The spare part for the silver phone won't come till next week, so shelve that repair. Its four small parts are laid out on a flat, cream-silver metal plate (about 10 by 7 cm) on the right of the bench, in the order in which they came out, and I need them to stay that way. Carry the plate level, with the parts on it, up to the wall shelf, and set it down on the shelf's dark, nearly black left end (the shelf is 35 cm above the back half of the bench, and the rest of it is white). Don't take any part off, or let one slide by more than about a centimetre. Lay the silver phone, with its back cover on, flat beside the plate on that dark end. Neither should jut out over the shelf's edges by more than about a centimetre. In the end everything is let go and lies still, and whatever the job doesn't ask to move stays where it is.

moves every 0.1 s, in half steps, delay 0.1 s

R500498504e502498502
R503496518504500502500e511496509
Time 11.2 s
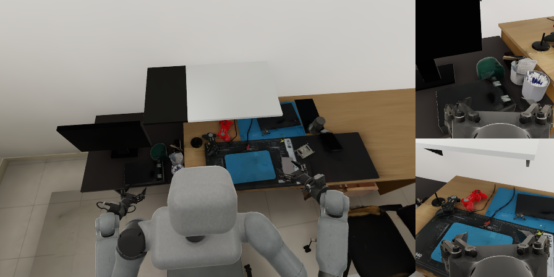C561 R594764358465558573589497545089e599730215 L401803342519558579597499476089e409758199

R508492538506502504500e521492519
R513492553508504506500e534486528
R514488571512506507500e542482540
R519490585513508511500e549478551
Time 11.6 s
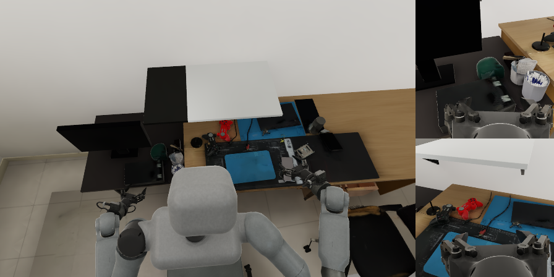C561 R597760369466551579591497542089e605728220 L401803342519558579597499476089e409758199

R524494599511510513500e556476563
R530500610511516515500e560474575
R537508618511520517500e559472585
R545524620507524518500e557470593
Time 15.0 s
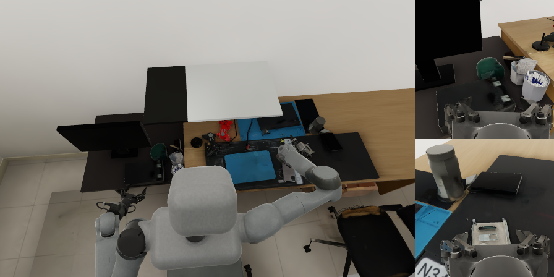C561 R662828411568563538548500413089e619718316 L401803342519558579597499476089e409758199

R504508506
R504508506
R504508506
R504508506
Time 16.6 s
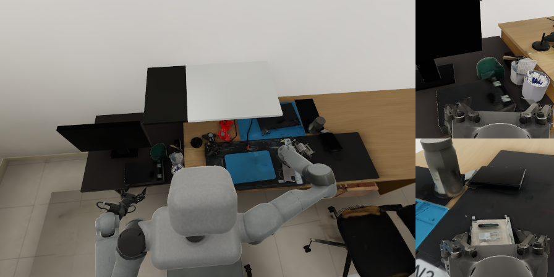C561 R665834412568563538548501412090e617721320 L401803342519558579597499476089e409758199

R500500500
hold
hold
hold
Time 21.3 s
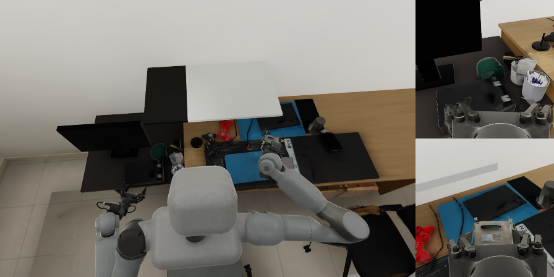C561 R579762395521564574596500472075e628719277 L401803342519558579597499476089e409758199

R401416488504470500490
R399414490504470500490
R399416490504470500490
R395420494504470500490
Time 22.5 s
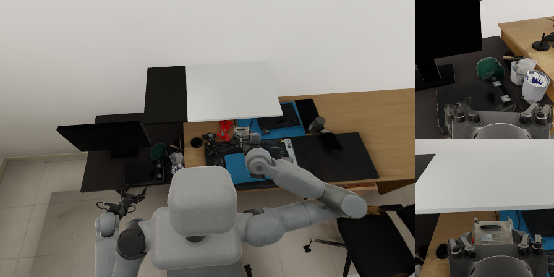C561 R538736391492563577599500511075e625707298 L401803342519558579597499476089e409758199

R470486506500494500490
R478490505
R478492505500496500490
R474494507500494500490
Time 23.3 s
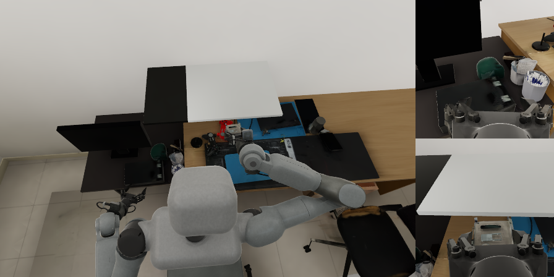C561 R528734394487563576599500517075e622700306 L401803342519558579597499476089e409758199

R469494510500494500490
R469496510500494500490
R478498507
R478502507500496500490
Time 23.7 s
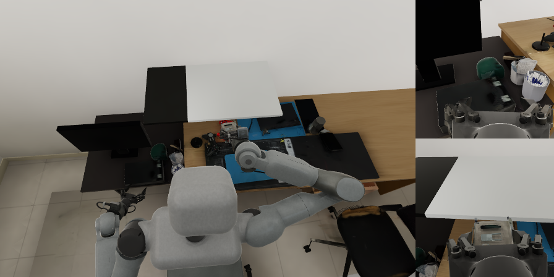C561 R522732395484563576598500520075e620695310 L401803342519558579597499476089e409758199

R475502511498496500490
R471504512498496500490e483470519
R469502512500496500490e483468517
R471500514500494498490
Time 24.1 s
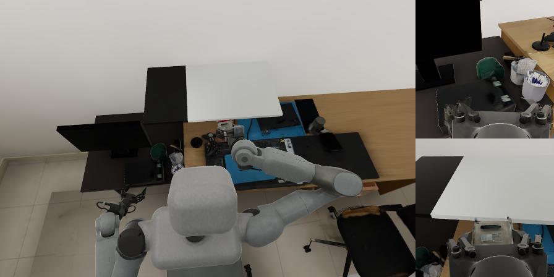C561 R517733397482563576597501522075e617692313 L401803342519558579597499476089e409758199

R471500514
R471500514500496500490
R469504512
R480504507
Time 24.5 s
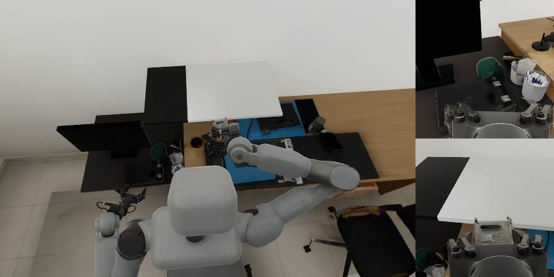C561 R512733400480563575597501525075e614688317 L401803342519558579597499476089e409758199

R478504507500496500490
R475504511500494500490
R471506514
R471506514
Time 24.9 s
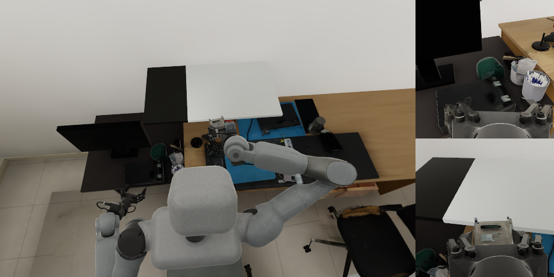C561 R508733402479562575596500527075e611686321 L401803342519558579597499476089e409758199

R469504514498496500490
R469504512
R471504514500496500490
R469504512500494500490
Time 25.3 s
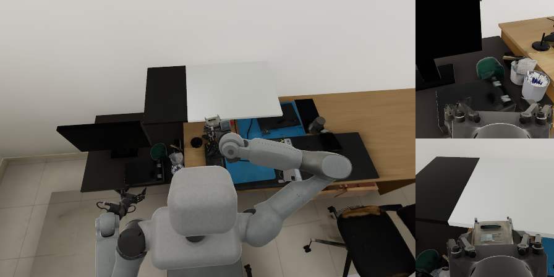C561 R502734404477563574596500529075e608684325 L401803342519558579597499476089e409758199

R478504509
R480502509
R475502511500496500490
R469504512
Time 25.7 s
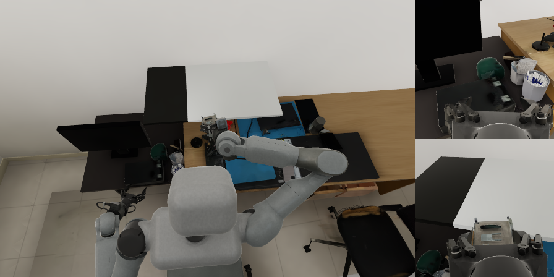C561 R498734406475563574595500531075e605683328 L401803342519558579597499476089e409758199

R469504514500496500490
R469504514500494500490
R469502514
R471504512498496500490
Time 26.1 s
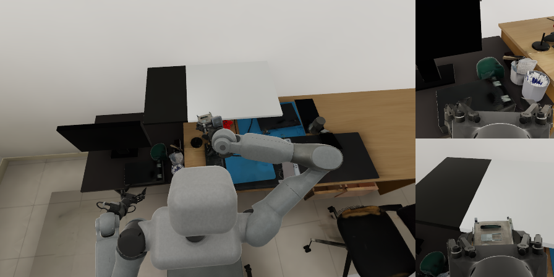C561 R493735409474563573594500534075e601681332 L401803342519558579597499476089e409758199

R467502512
R476502507
R476502507500496500490e485508519
R473502510e485510521
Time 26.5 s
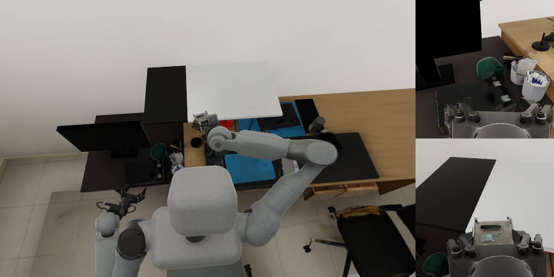C561 R488735411472563573593500536075e597680335 L401803342519558579597499476089e409758199

R471504514498496500490
R469504512
R469502514500496500490
R467502512
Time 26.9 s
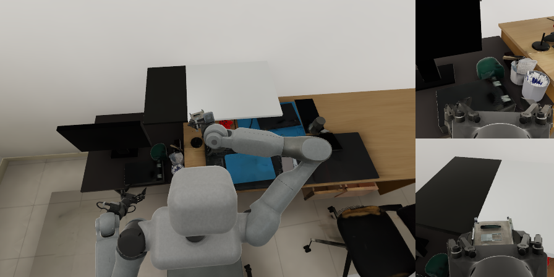C561 R483735413471563572593500538075e593681339 L401803342519558579597499476089e409758199

R469504512500494500490
R467504512
R478502509
R476502507500496500490
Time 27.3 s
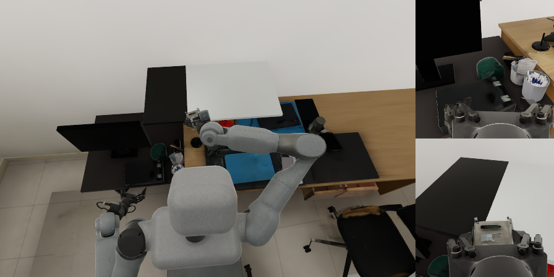C561 R478736415469563571592500540075e590680342 L401803342519558579597499476089e409758199

R473502510
R471504512498496500490
R469504512
R469502514500496502490
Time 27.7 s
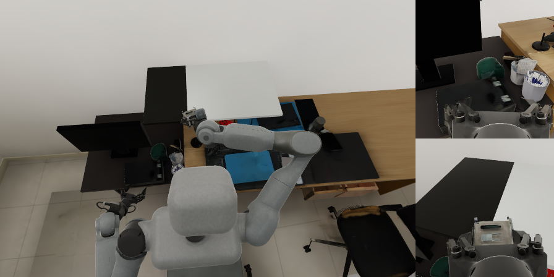C561 R473736418468563570591500542075e586680344 L401803342519558579597499476089e409758199

R467502512
R469504512500496500490
R467502512
R476502507498496500490
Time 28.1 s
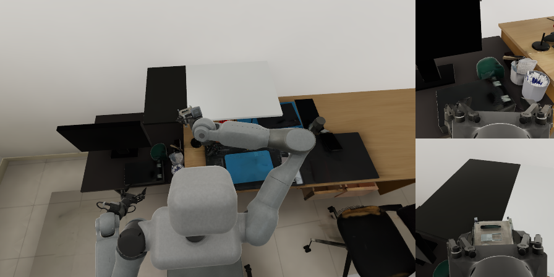C561 R467737420466563570590500544075e582680347 L401803342519558579597499476089e409758199

R476502507
R475502511500496502490
R467504512
R469504512500496500490
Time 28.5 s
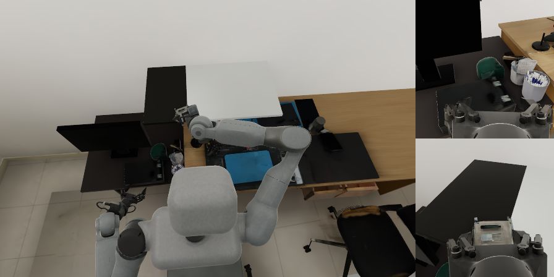C561 R463737422464563569589500546075e578680349 L401803342519558579597499476089e409758199

R467504510
R469504510498496500490
R467504510498494500490
R469502514
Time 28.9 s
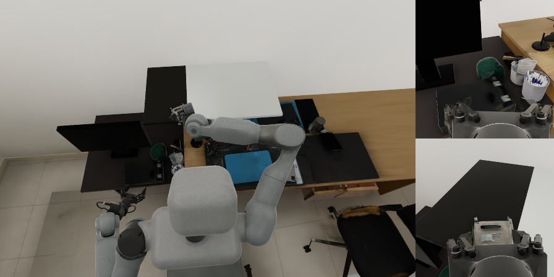C561 R457738424463563568588500548075e574680351 L401803342519558579597499476089e409758199

R478502509
R476502507500496500490
R473502510
R469504512500496502490
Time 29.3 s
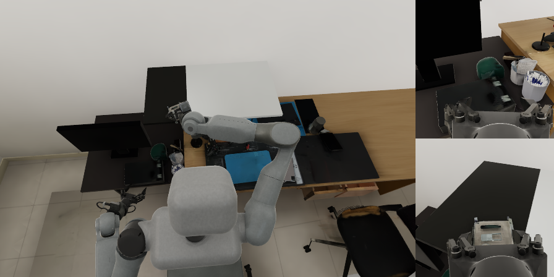C561 R453738427462563568587500549075e570680352 L401803342519558579597499476089e409758199

R467504510500494500490
R469504510
R469502512498496500490
R467504512
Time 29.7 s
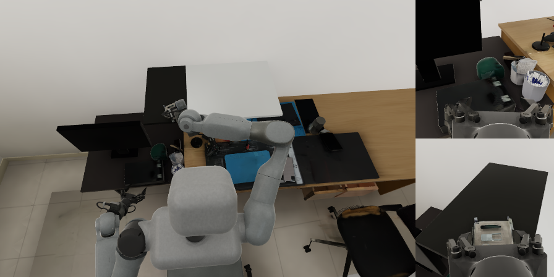C561 R448739429460563566585500552075e566681354 L401803342519558579597499476089e409758199

R469502512500496502490
R476502505e480490501
R478504507e480488501
R475502511500498500490
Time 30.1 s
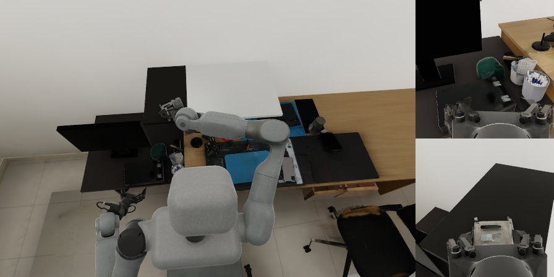C561 R443739431458563566584500553075e562680355 L401803342519558579597499476089e409758199

R469502512500496500490
R471504512500496500490
R471506512498496500490
R471506512498496500490
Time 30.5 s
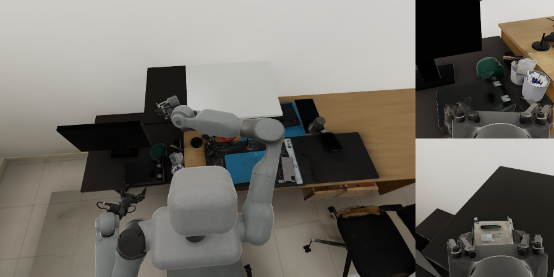C561 R438739433457563565583500556075e557680356 L401803342519558579597499476089e409758199

R471504512500496500490
R473506510
R478506505
R482508505498498500490
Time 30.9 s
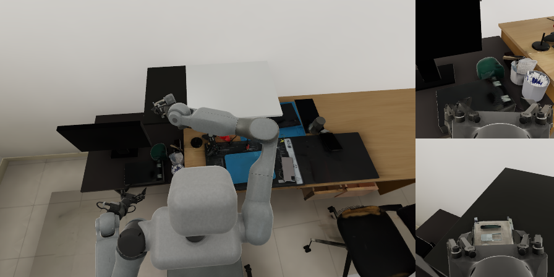C561 R433739436456562564582500557075e553681357 L401803342519558579597499476089e409758199

R482510505e482496501
R484512507e482496501
R484510505
R486506505500498500490
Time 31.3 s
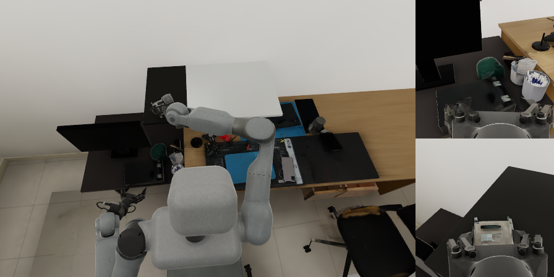C561 R430741437455563564582500557075e550681358 L401803342519558579597499476089e409758199

R486506503
R490508505
R488508503
R490510503
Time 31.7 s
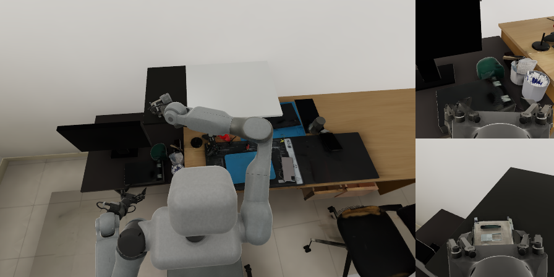C561 R429742438455563563582500558075e548681358 L401803342519558579597499476089e409758199

R488510503
R488508503
R488508503
R490508503500498500490
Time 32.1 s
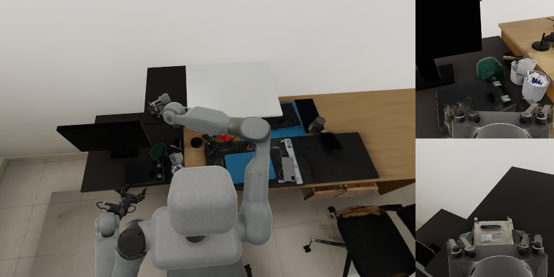C561 R427743438455563563581500558075e547682359 L401803342519558579597499476089e409758199

R490508503
R490508503
R488508503
R490506503
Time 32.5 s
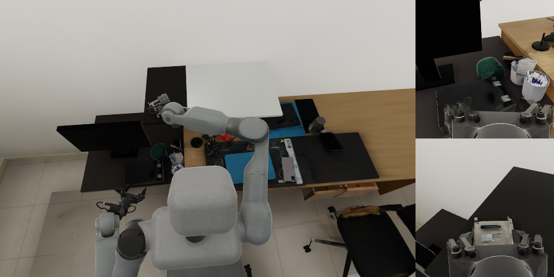C561 R425744439454563563581500559075e545682359 L401803342519558579597499476089e409758199

R494504500
R498504500
hold
hold
hold
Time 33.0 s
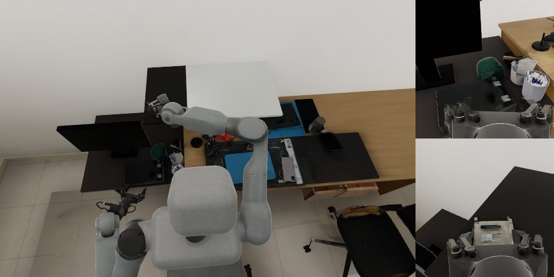C561 R425744439454563563581500559075e545683359 L401803342519558579597499476089e409758199

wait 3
R500504500
R502506500
R504510500
R504510498
R502512498
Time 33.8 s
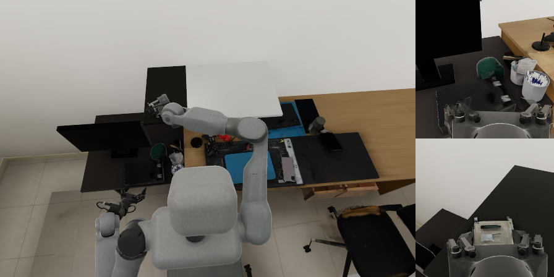C561 R425746439454563563581500559075e545683359 L401803342519558579597499476089e409758199

R502512500
R502512498
R502510498
R500510498
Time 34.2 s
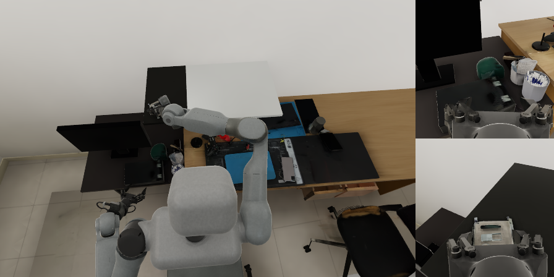C561 R425748439454563563581500559075e545684360 L401803342519558579597499476089e409758199

R500512500
R502514498
R502518498
R500500500500500500490
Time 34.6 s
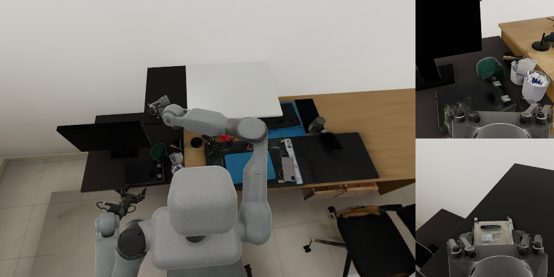C561 R425748440454562564581500559075e545685360 L401803342519558579597499476089e409758199

R500500500
hold
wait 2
R500502498500500500515
R500502498500500500515
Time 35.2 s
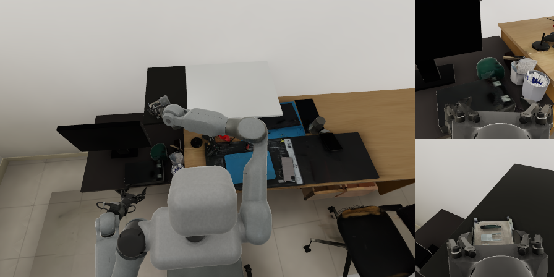C561 R425748440454562564581500558076e545685360 L401803342519558579597499476089e409758199

R500502498500500500512
hold
hold
hold
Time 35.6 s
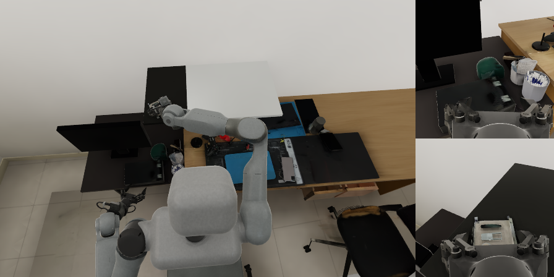C561 R425748440454562563581500559088e545684360 L401803342519558579597499476089e409758199

hold
R504486498
R506472494
R511448485
R517432477504498502500
R530430462508494506500
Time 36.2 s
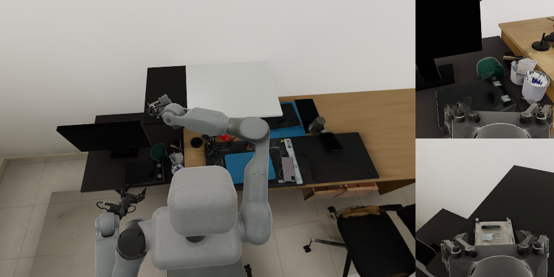C561 R427741436454562563581500559088e549681358 L401803342519558579597499476089e409758199

R541436450510492507500
R549440441511492509500
R551438439511492509500
R534460464506496506500
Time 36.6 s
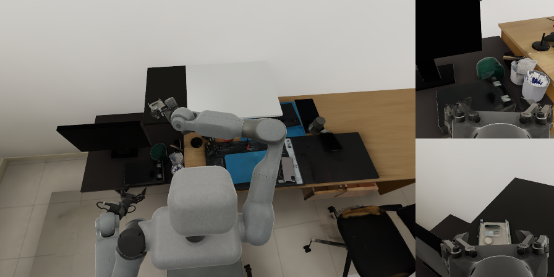C561 R435730425446555564577500564088e561677354 L401803342519558579597499476089e409758199

R515480489
R502494500
R498496500
R498494500
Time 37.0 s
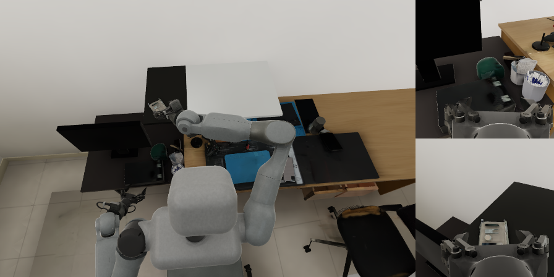C561 R437728423446554565577500564088e566676352 L401803342519558579597499476089e409758199

R500494500
R500496502
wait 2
R504498502e508502500
R516496505502496502500e524508495
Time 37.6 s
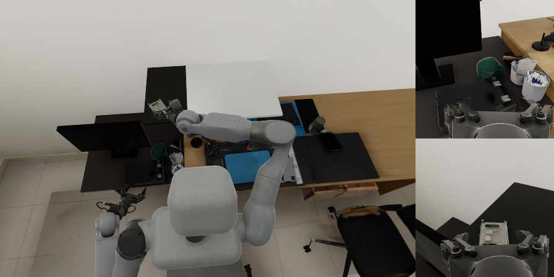C561 R437727423446553565577500564088e568677352 L401803342519558579597499476089e409758199

R537494510504494504500e547518489
R561496513506494504500e571528484
R579498511508494506500e589538473
R595498507508492506500e604546462
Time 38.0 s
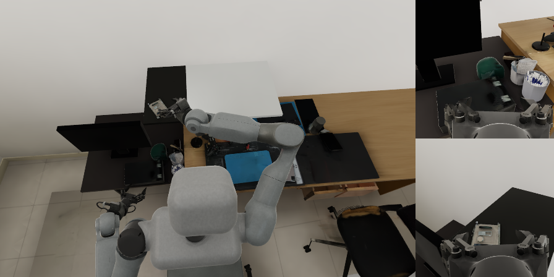C561 R446724425441548565573498568088e579681348 L401803342519558579597499476089e409758199

R610502500508492506500e615554447
R624506491510492503500e622562431
R631516478512492501500e621568415
R636524468512492499500e616570399
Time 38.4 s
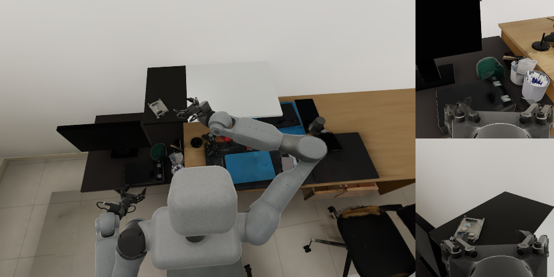C561 R467725423435541564567493574088e600692336 L401803342519558579597499476089e409758199

R638534456510494495500e608572386
R635540446510496493500e595570374
R627544437510496491500e580566365
R618552431507498490500e566562360
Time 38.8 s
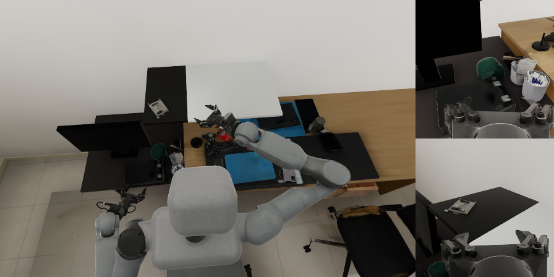C561 R492731412433539563562482577088e619705313 L401803342519558579597499476089e409758199

R608554430505500488500e550556361
R596554428503502488500e534550366
R582548431501502488500e523542376
R569546438499502488500e512532391
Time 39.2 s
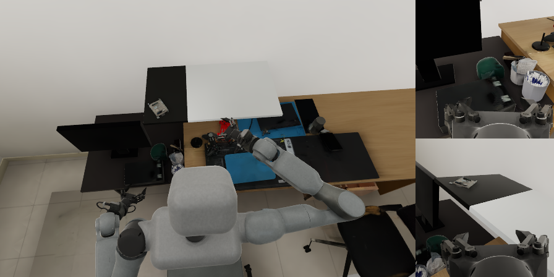C561 R510741398436543564559473576088e627714289 L401803342519558579597499476089e409758199

R555538449499502490500e505524410
R540528462500502492500e500518432
R525518477e500510458
R509508487e499504482
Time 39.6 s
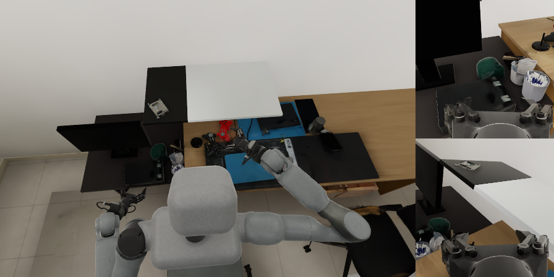C561 R518747391440546565558470576088e628718276 L401803342519558579597499476089e409758199

R502504496
R498502496
R498502498
R498502498
R498502498
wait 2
R519512511498506502500e500502492
R577542542493522510500e498508470
